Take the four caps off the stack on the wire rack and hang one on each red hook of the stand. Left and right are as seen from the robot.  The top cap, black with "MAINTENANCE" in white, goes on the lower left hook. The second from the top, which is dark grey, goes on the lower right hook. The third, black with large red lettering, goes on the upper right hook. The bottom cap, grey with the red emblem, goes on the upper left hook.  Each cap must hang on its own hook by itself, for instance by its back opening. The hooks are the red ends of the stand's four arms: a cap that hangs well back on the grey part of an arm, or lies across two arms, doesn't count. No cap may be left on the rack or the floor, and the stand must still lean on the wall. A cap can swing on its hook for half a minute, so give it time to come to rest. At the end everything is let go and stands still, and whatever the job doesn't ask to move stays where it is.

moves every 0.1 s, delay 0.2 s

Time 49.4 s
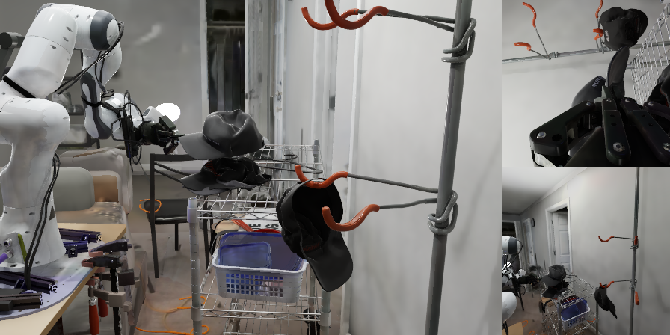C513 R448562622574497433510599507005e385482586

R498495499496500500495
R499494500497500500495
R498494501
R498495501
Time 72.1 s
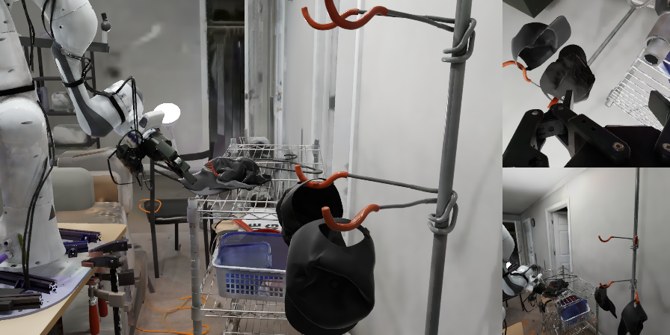C513 R463581567574551456508559581087e366456537

R500495542495502505500
R500497543493503505500
R498497549492503505500
R500498541493503504500
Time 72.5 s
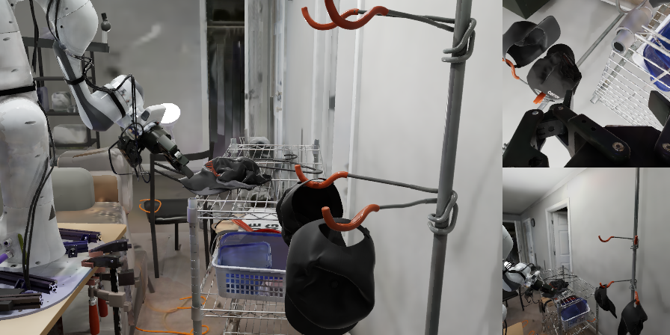C513 R460580578572555457503559581087e368456540

R499500543493503505500
R498501543492504506500
R496500549491505506500
R498500541493504505500
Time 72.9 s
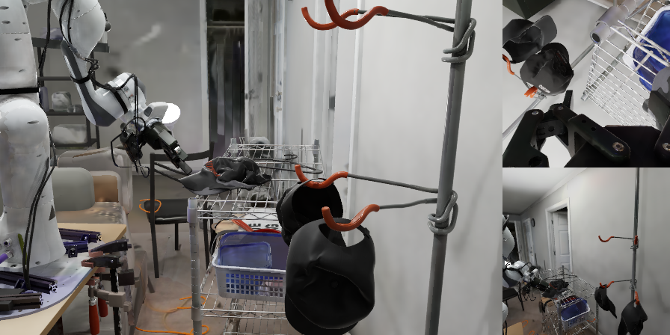C513 R458580590569556454501563578087e374458545

R497502543492504505500
R497502544492505506500
R495501549491505507500
R496501540493505506500
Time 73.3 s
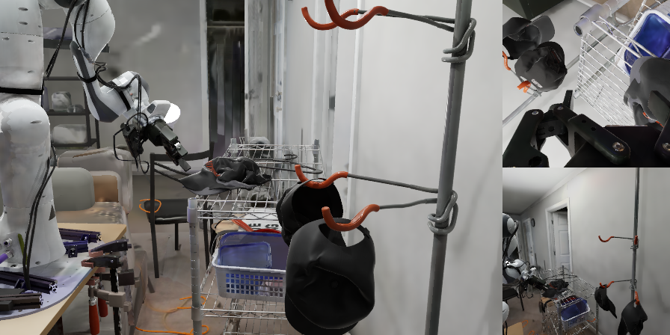C513 R456580601566556451499567574087e382460551

R495502542492505506500
R495503543492506506500
R493502548491506507500
R495503539492506506500
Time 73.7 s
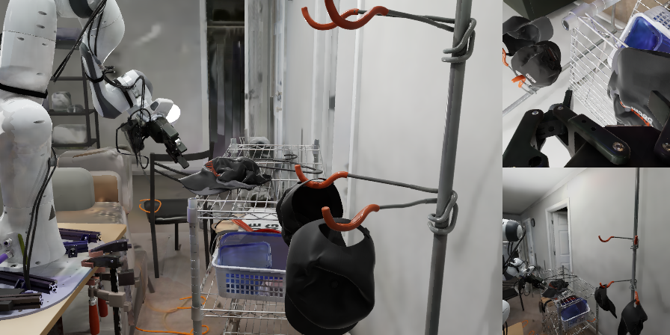C513 R453580612563557447496571571087e389464559

R494504540492506507500
R494504542492506507500
R493503544491506507500
R494502537493506506500
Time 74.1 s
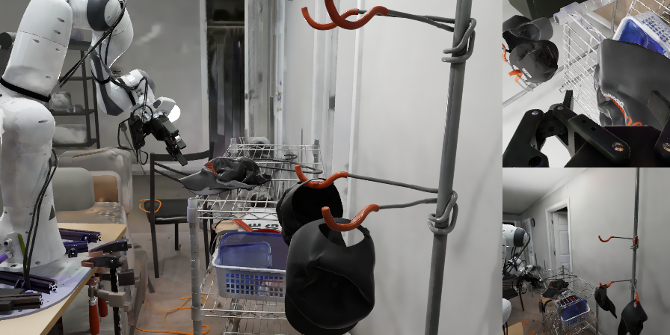C513 R450580624560556443494574567087e394471567

R494504533493506506500
R496504528493507506500
R498503524493507505500
R498502521494506505500e506529528
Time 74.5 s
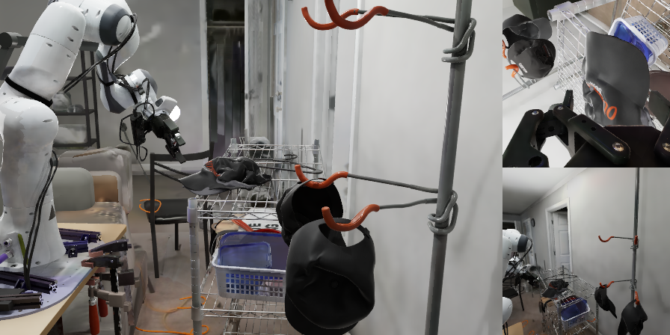C513 R448580635557556440491577563087e398478575

R499503517494506504500e504526524
R500501513495506504500
R500500510495506503500
R501500509495506503500
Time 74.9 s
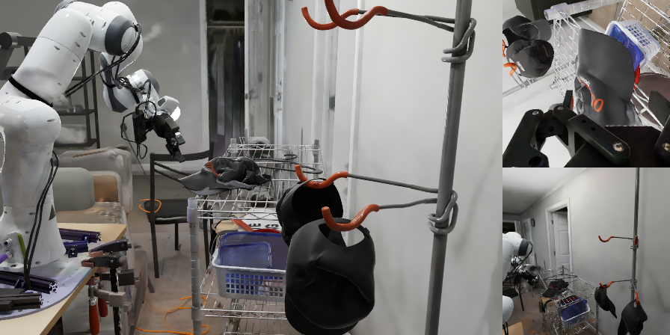C513 R446581641554556438489578561087e399483581

R501501507495505502500
R501502507495505502500
R501502504495505502500
R502501501496505502500
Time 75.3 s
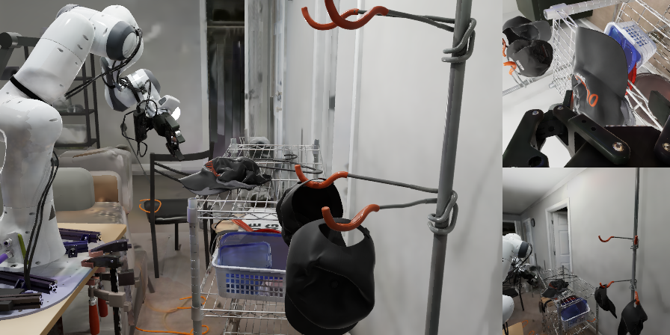C513 R445580645553556437488579560087e398486584

R503501498496505501500
R504500496496505501500
R504500496496505501500
R503500496496505501500
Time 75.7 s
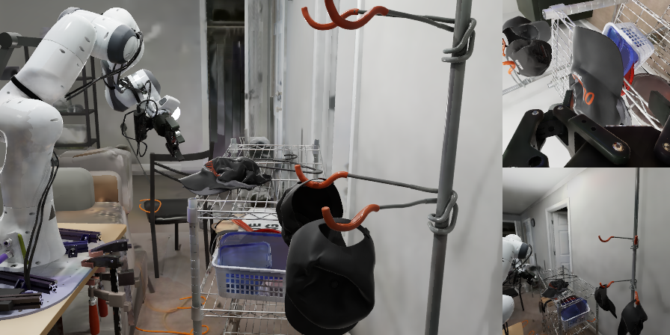C513 R445581647552556436488579560087e399488586

R503501497497504501500
R502502499498503501500
hold
hold
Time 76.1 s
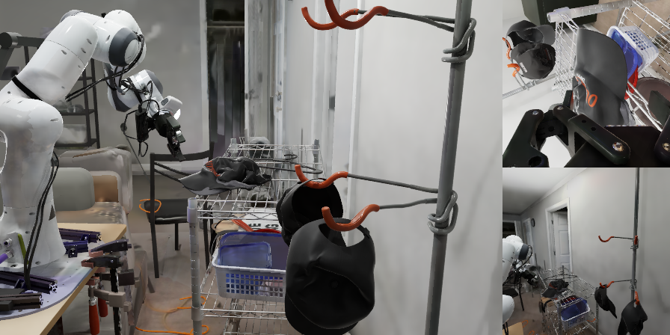C513 R446581645550555433489581558087e399489587

hold
R499497500
R500498499
R500498498
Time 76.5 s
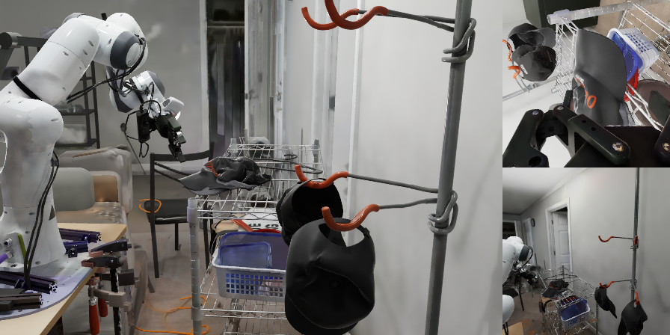C513 R446581646548555432489581557087e400491588

R501498498
R501498498
R501498498
R501506496494498497460
R502514495487496495460
R503523495481494493464
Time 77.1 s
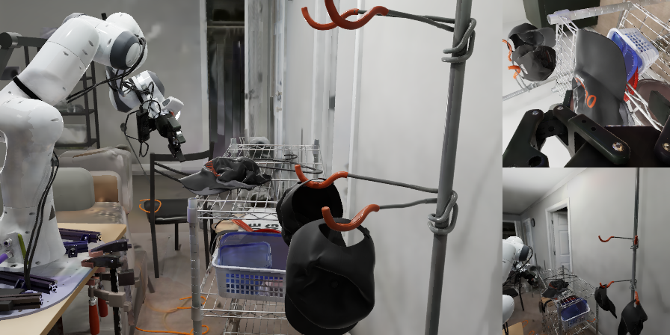C513 R446581646549554431490581557086e399492588

R505530498477492492473
R506534501476492491482
R507534503476492491491
R508532504476492491500
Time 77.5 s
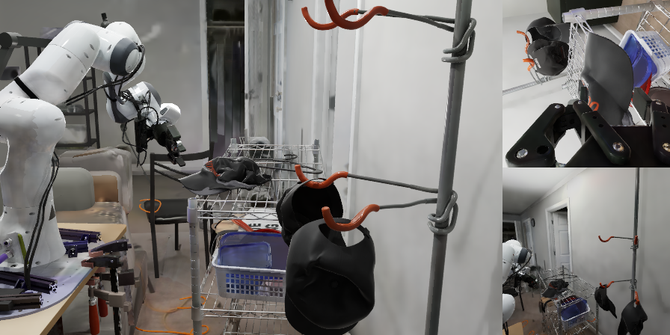C513 R445585642554540426491590542053e397497593

R509531505476492491500
R509530505476493491500
R508530504476493491500
R512524499482494493500
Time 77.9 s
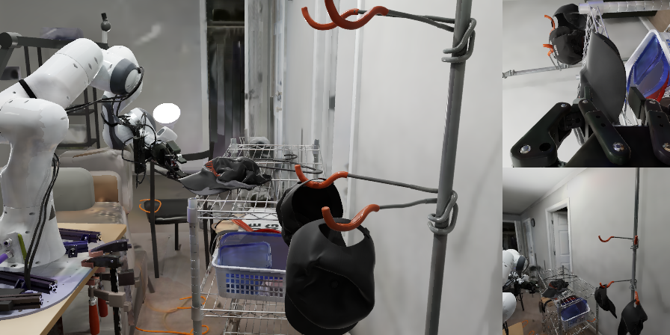C513 R446594640562516423496598518047e394511601

R515517495487495494500
R518510492492497496500
R515503496496498497500
R514500497498498498500
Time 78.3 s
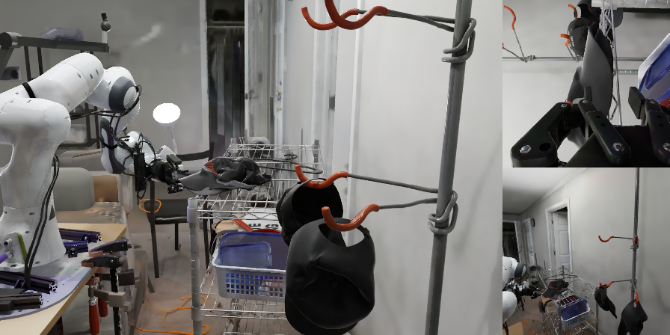C513 R449601638566498424502600499047e391523605

R512500497499497499500
R511501496499497499500
R511501495499496499500
R512500494499496500500
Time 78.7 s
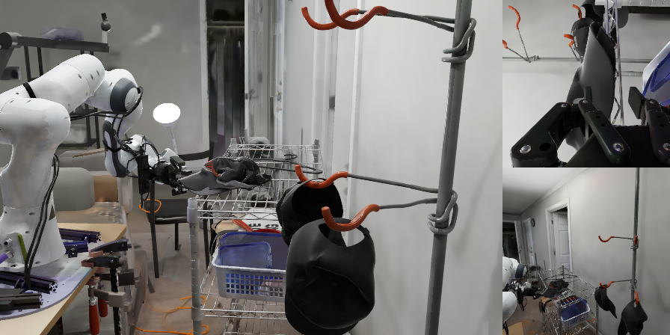C513 R452601636565496424503600497047e392524605

R512500494500496500500
R512499494500496500500
R510499497501495500500
R508500499501495500500e501490498
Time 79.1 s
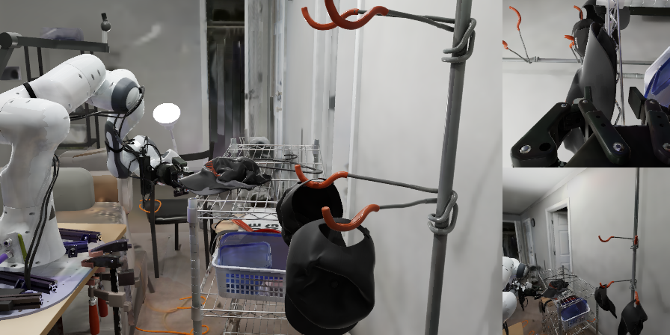C513 R453601634564495423503600495047e394524605

R506502501501494500500e499491498
R505503502501494500500
R504504503501495500500
R503505503502495500500
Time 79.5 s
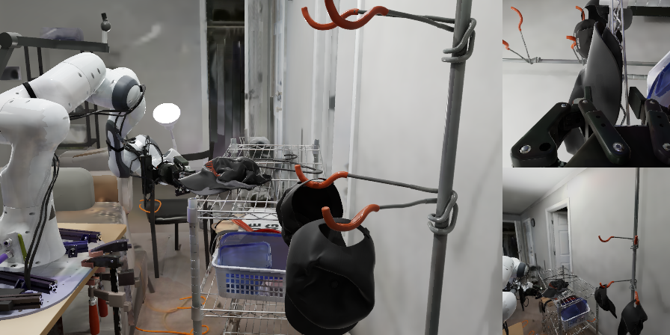C513 R455599632564494423503600495047e394523604

R503504503502496500500
R503502502501496499500
R503500501
hold
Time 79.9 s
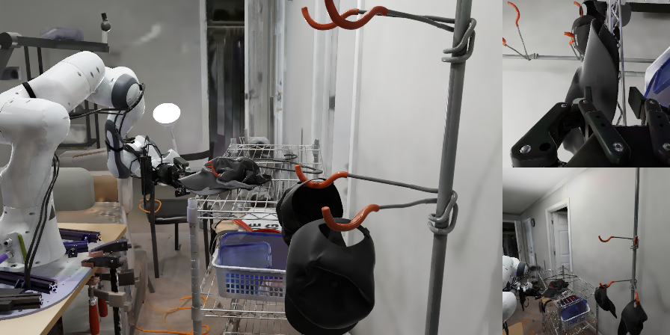C513 R455601633566495425502600495047e394522604

hold
hold
hold
hold
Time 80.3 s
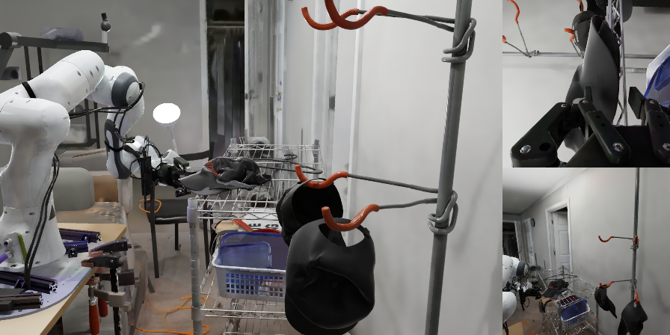C513 R456600633568494426504600496047e394521604

R500501501500503500460
R501501501501505500460
R500501501501505500460
R499502501500505501464
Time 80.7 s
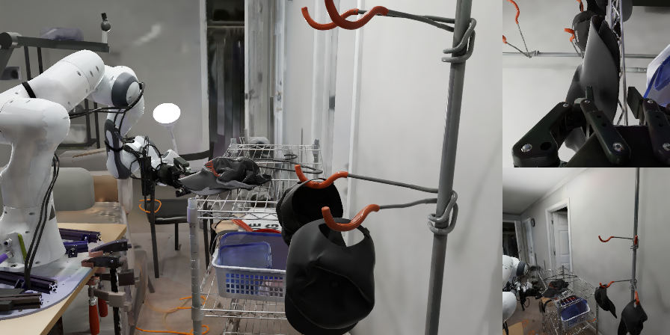C513 R456600633567494426504600496040e394521604

R497504500500505501473
R496505498499505501483
R496498498499505502484
R496491498499504502484
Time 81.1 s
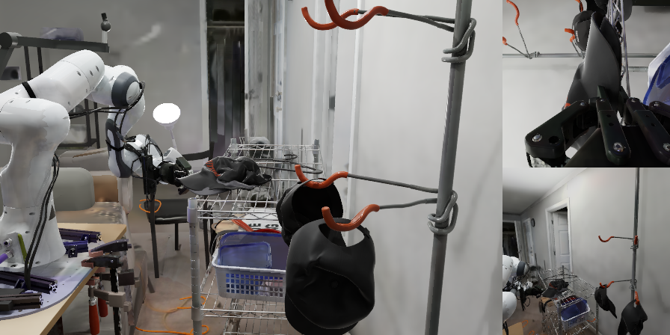C513 R457599634567495426505600497016e394521604

R497482497499504502484
R498474496499503502490
R500460492499503502490
R502449489499502502486
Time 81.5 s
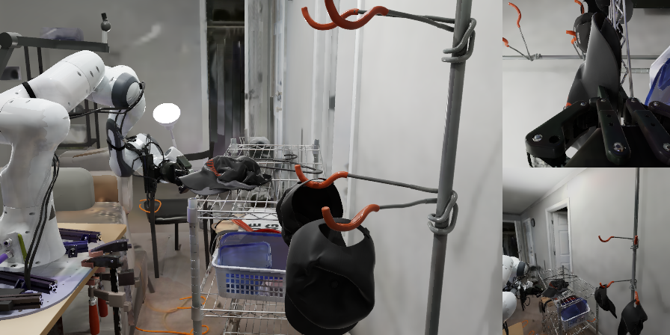C513 R457598634566494425505600497015e394520604

R501457488499502503486
R499469488499501503488
R496482490499500503490
R494492492498500502491
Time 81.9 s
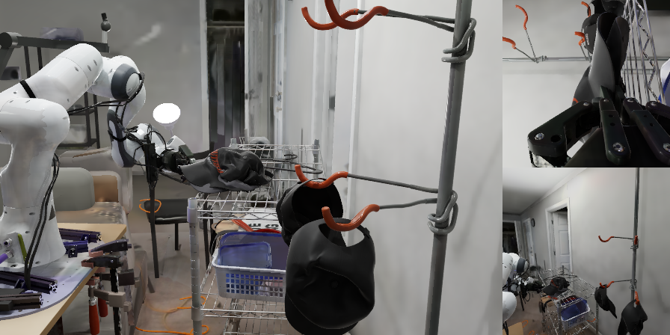C513 R459587633564494423506600498010e395515602

R494496493498500502491
R494497494498500502491
R495497495
R496497496
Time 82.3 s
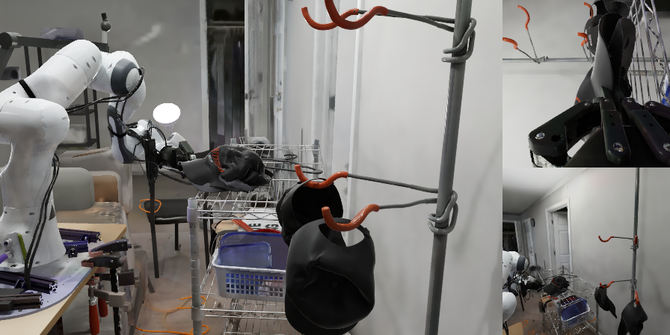C513 R459585632564494423505600497008e395511601

R497497497
R499498498
hold
hold
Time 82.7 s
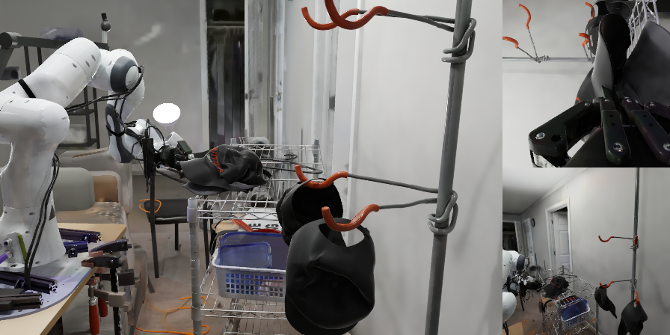C513 R458584631565494424504600496008e395510600

hold
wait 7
R508481491500501499491
R516460482501502497492
R522442469501502494492
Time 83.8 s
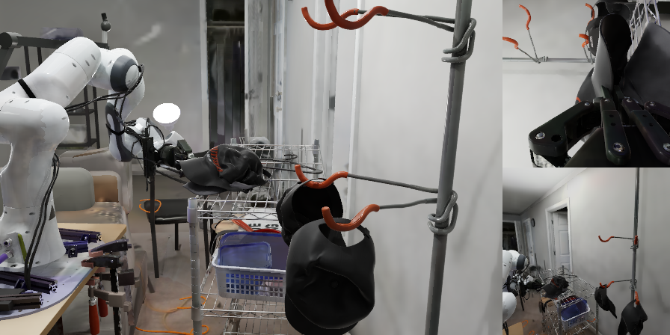C513 R458584631564494423504600496008e395508600

R525430459502501492492
R520437454502499489493
R514449451502497486494
R508461452502495484500
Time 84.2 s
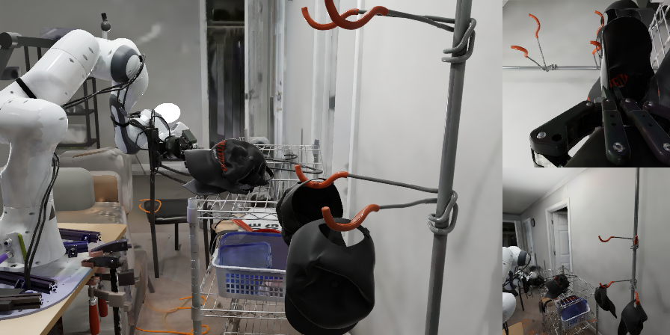C513 R463571623559492420508600495005e397501595

R503473463502494485500
R502478464503494484500
R503479462503494483496
R504477458504494482496
